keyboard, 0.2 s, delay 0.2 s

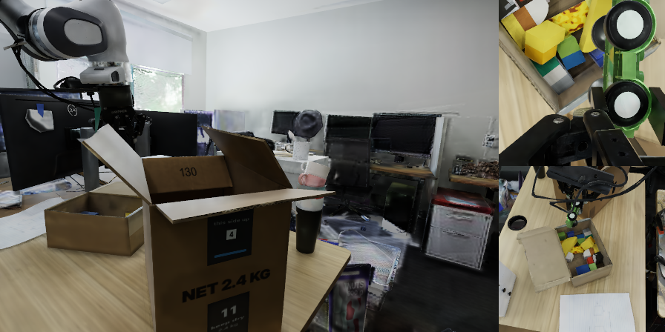R -327 115 688, 4 99 14, 66 -14 74, 33. Camera 382, 1 20 98, 100 -5 0

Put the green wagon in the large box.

> d24 r18 s18 e2 x33
